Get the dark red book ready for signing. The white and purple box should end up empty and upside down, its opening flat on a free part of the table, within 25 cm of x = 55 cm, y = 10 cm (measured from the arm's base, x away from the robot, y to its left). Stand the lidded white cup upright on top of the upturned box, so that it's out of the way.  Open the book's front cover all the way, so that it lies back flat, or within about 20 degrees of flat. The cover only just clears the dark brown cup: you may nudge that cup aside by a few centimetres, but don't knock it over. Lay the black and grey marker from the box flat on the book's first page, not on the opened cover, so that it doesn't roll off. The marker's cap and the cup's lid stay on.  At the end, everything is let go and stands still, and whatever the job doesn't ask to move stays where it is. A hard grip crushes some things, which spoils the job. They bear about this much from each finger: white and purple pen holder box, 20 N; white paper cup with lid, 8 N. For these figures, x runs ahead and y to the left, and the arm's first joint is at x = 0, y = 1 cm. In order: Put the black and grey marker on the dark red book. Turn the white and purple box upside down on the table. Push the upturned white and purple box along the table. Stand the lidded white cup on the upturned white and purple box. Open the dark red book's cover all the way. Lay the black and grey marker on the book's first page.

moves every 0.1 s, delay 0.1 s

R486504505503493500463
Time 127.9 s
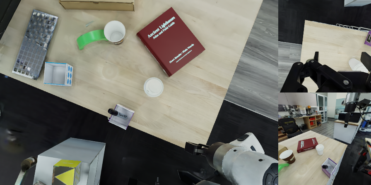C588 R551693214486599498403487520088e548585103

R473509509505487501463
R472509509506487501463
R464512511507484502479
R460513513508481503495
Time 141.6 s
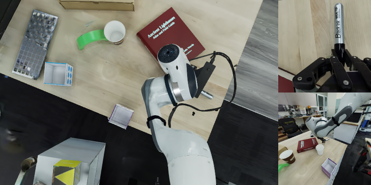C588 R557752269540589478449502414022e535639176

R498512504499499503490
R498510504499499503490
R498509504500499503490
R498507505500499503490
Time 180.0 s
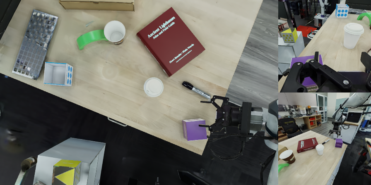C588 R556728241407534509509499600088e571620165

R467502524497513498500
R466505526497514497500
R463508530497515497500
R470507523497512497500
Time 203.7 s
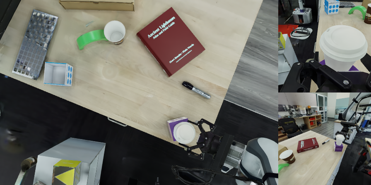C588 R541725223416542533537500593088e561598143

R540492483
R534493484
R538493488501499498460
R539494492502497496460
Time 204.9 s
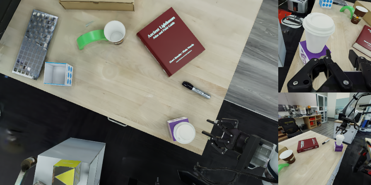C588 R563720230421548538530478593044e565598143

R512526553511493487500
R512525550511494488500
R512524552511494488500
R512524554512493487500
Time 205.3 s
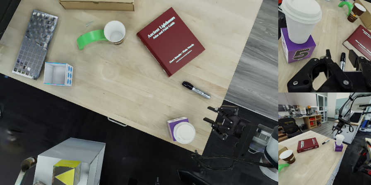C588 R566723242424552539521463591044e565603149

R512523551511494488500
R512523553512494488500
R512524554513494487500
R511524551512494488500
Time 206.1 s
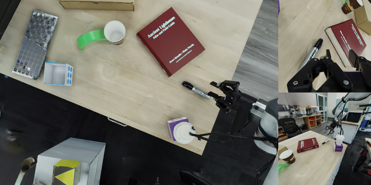C588 R571728267433558545500439579044e565613160

R511525555513494487500
R511524552512494488500
R511524554513494488500
R511524556513494488500
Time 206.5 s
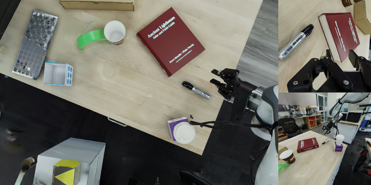C588 R574730280437560549488430570044e566619165

R511524553513494488500
R511525554513494488500
R511525556514494488500
R510524553513495489500
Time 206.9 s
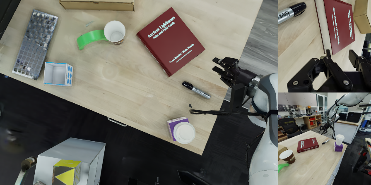C588 R577732293441561553476424560044e566628170

R509525555513495488500
R508526555513495488500
R506526554513495488500e510563519
R504524541510496492500e509552514
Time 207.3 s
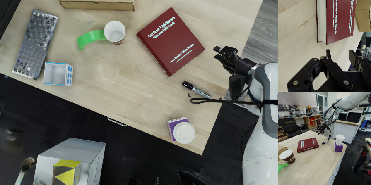C588 R579735305445560558464421549044e567638175

R498527532507497495500
R496528523504498497500
R495527519503499498500
R494526517502499498500
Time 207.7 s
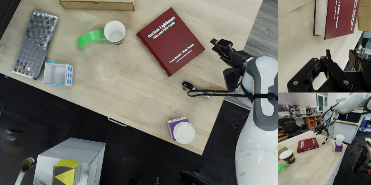C588 R577739313446559560459419542044e567647178

R494524515
R495523513
R495522511
R495521511
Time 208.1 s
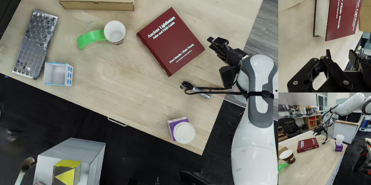C588 R575742316446559560458419541044e567652179

R495521510501500498500
R495521510
R496519509
R498517507
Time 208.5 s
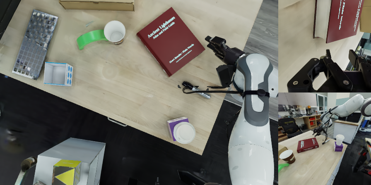C588 R573744318446559561457419540044e566654180

R500516506
R501515505
R501514505
R501514505
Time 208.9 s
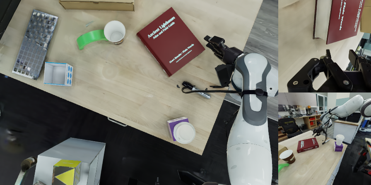C588 R573745318447559561457419540044e566655180

R501513504
R501509504
R502503503
R502498502
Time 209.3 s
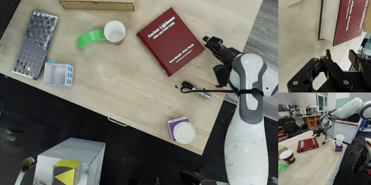C588 R573749319447559561456420540044e566659180

R502495501
R501495499
R500498498
R498499497
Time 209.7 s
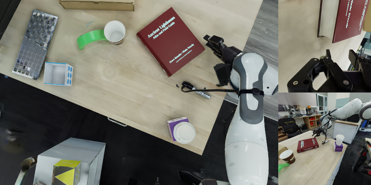C588 R574748320447559562456419540044e567660181

R498500497
R498500497
R498500497
R499500497
R499500497
R499500497
R499499497
R499499498
R499498498
R499498499
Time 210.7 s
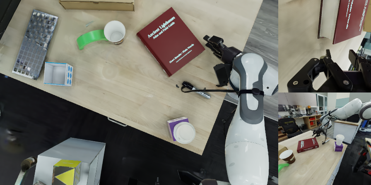C588 R573748319447559561457419540044e567660180

hold
hold
hold
hold
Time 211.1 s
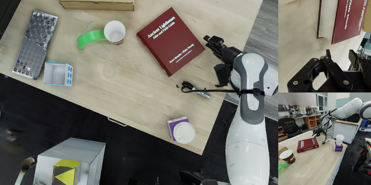C588 R573748319447559561457419540044e567659180

hold
R495502495
R491503489
R487502487
R486500487
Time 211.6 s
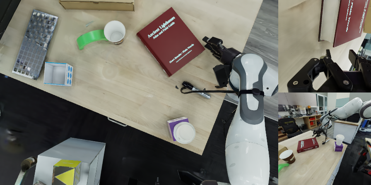C588 R572749317446559560457420541044e566658180

R490493492
R495487496502503499500
R495482497
R494477499
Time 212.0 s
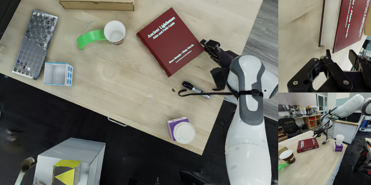C588 R570748315447561560455421542044e565652180

R494474499
R493472500
R492470499
R492470499
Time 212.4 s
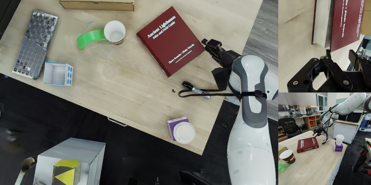C588 R569742314448561560455421541044e564647179

R493477500
R495485501
R496493502
R498497502
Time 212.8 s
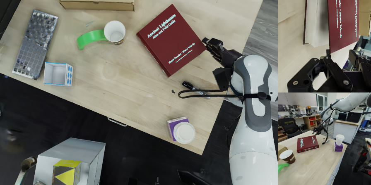C588 R568736313447560560455420541044e564641177

R498499503
R500498503
R501498504
R502498504
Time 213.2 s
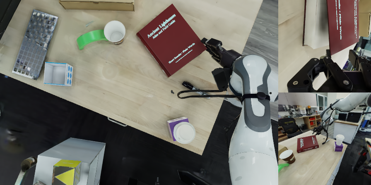C588 R567736313447560560456420541044e563641177

R501498503
R501499503
R501499502
R501499502
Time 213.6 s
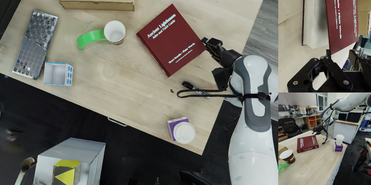C588 R567735313448559561457420541044e563641177

hold
hold
hold
hold
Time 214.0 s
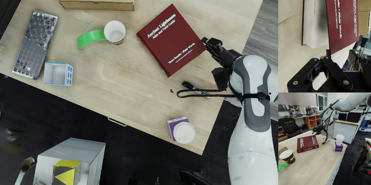C588 R567735314448559561457420541044e563641177

hold
R500506501
R500512501
R489515496
R478518490
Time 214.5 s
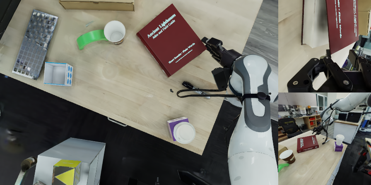C588 R567735314448559562457419540044e562641177

R476508487503496494500
R478496485506492488500
R482482484509489484500
R485472483510488482500
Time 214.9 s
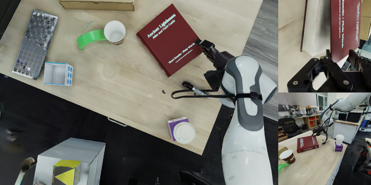C588 R562737313450560562446422533045e559638177

R483468481508486482500
R482468479507485482500
R480470478505484481500
R480473477504483480500
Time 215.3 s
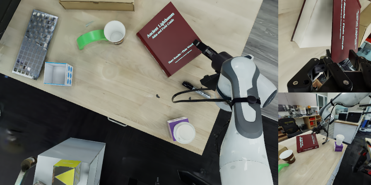C588 R558727310453562563430431516045e556629173

R479476475503482480500
R478478474503481480500
R477480473502481480500
R477480472502481480500
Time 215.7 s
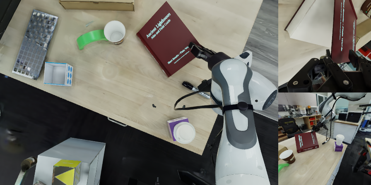C588 R553720306456567559417444502045e552622169

R475481470502481480500
R473482468502480480500
R471484466501480480500
R470485465501480480500
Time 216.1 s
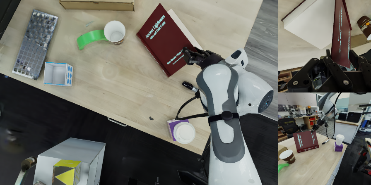C588 R544712300459574554409463482045e547614163

R467487463500480480500
R465489461499479481500
R463493459498480481500
R463496459497480482500
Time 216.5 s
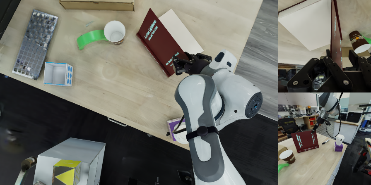C588 R534708292464580548409481463045e542608157

R472500465497485486500
R473504465496487487500
R473507465494487486500
R475508468494489487500
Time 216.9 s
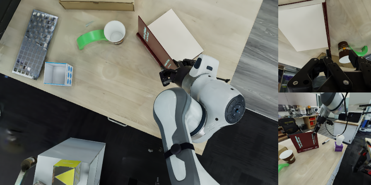C588 R525707285467585542414491450045e538604152

R471511467492491488500
R469514465491492488500
R471515466491493489500
R471520466489495490500
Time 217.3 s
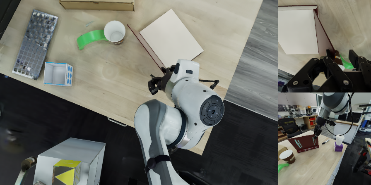C588 R516710277474590535418499442045e534603149

R472524466488497490500
R476524469488499491500
R478529472488500490500
R480535474488500490500
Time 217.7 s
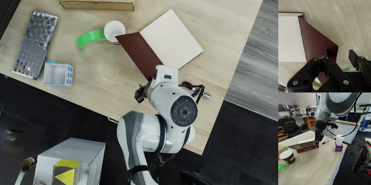C588 R504715268480595524421499439045e529603147

R483537479488500490500
R485543482488500489500
R487546486488500488500
R489544491489501488500e482526522
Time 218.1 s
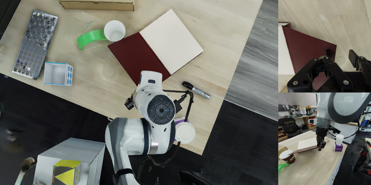C588 R498724261486598515421498439045e525605148

R492544496490501489500e483529524
R494541499491501490500
R497537501492501492500
R498531502493500492500
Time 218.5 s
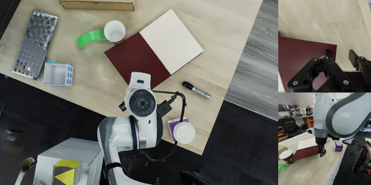C588 R495736257494600505421498439045e520611153

R499526502494500493500
R499522502496500494500
R500519502497501495500
R501517502498501495500
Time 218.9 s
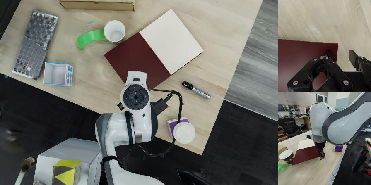C588 R494741257496600502421498439045e518615156

R502516502498501496500
R501516502498500496500
R501517502498500496500
R501515502498500496500
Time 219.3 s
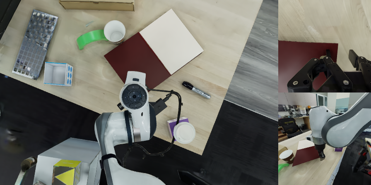C588 R493744256497600501421498439045e517616157

R502513503499501497500
R502510503499501497500
R502508503499501497500
R502507504499501497500
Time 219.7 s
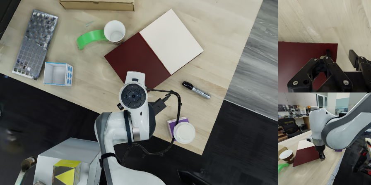C588 R493745256498600500421498439045e517618157

R502507504499501497500
R502507503
R502506502
R502504501
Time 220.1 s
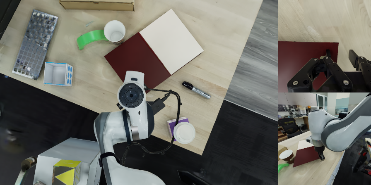C588 R493747257500600500421500439045e516618158

R502501501
R501498500
hold
hold
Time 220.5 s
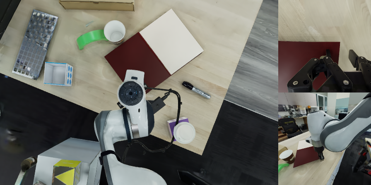C588 R494747258500600500420500440045e517619159

R499499498
R499499498
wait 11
R505478499501499500500
R510457500501498501500
R525457500502496503500
R538466499503494504500
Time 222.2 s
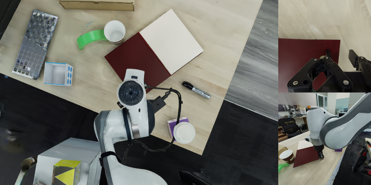C588 R494743259500600501421500439045e518617158

R549481497503493505500
R539494496502494504500
R537500498503494505500
R534501500504494507500
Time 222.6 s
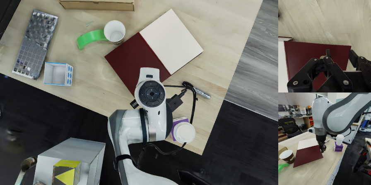C588 R508735259498600502425500434045e524611155

R537500502505493508500
R528499501505495507500
R531497502505495507500
R532496502505494508500
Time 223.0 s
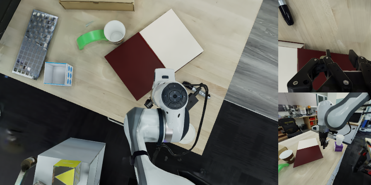C588 R519736260495600505429500430045e530609155

R537496502506493508500
R529497502505495507500
R532497502505495507500
R532497503505494507500
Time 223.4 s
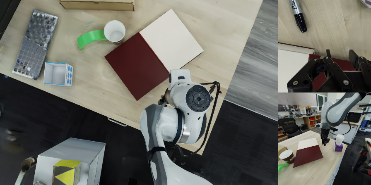C588 R531736261489599508434499425045e536608156

R538497504506493508500
R529497503505495506500
R532497504505495506500
R533496504506495507500
